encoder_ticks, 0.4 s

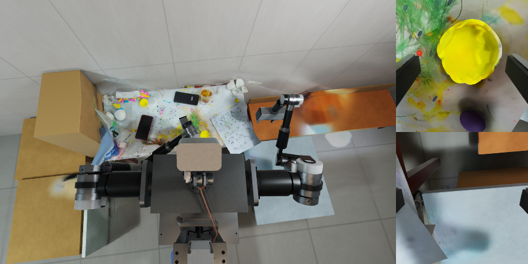R joints 119 -74 -85 -105 15 135 -3, 388 -413 75, -1 -1 -100, 2 -100 1, 82. L joints -95 -108 158 -109 13 126 8, 316 63 49, 13 4 -99, -93 -35 -14, 60. Camera -40 8 1227, 30 -1 -95, -1 -100 0
3399,1201,1082,851,2219,3588,2018,82,970,820,3844,809,2194,3486,2141,60

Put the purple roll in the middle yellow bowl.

3396,1200,1081,850,2219,3586,2019,82,961,819,3839,787,2144,3513,2201,14
